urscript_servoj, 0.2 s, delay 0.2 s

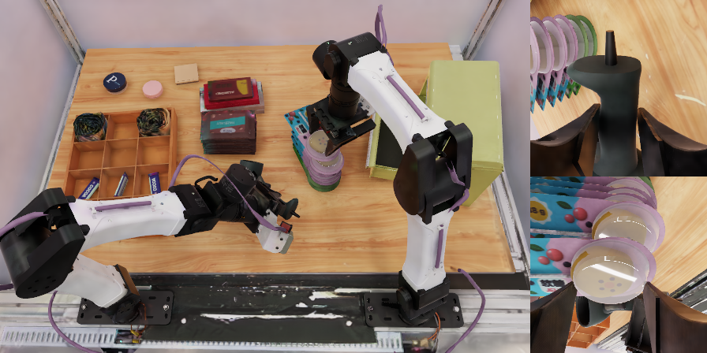R joints 25 113 110 -85 2 86, 331 -123 161, 4 -2 -100, -88 -47 -2, 62. L joints -56 82 41 -2 12 73, 212 -13 89, 23 -70 -67, -63 42 -66, 35. Camera -187 -27 936, 48 3 -88, 1 -100 -3
servoj([0.4299, 1.9752, 1.9128, -1.4799, 0.0422, 1.5052]) # right
rq_move(76) # right
servoj([-0.9768, 1.4395, 0.7213, -0.0357, 0.2048, 1.2827]) # left
rq_move(153) # left

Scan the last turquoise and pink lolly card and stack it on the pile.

servoj([0.4345, 1.9352, 1.8074, -1.4437, 0.1100, 1.6067]) # right
rq_move(111) # right
servoj([-1.0217, 1.4503, 0.8599, -0.2296, 0.0060, 0.8711]) # left
rq_move(255) # left
